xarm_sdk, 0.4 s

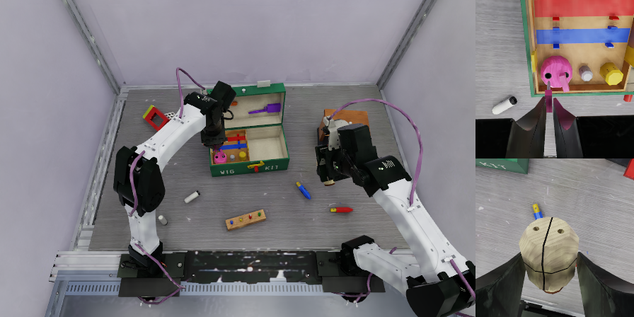R 236 -229 200, 61 17 -77, 26 -96 0, 51. L 352 110 153, 33 3 -94, 9 -100 -1, 6. Camera -159 17 955, 50 2 -87, 0 -100 -2
right.set_servo_cartesian([236.5, -228.9, 200.5, -179.7, -39.5, 15.1])
right.set_gripper_position(502)
left.set_servo_cartesian([352.4, 109.9, 152.7, -179.7, -19.2, 4.9])
left.set_gripper_position(61)

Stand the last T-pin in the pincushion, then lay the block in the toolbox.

right.set_servo_cartesian([236.5, -229.1, 200.5, -179.7, -39.5, 15.0])
right.set_gripper_position(104)
left.set_servo_cartesian([352.0, 111.1, 140.7, -180.1, -19.1, 5.0])
left.set_gripper_position(0)
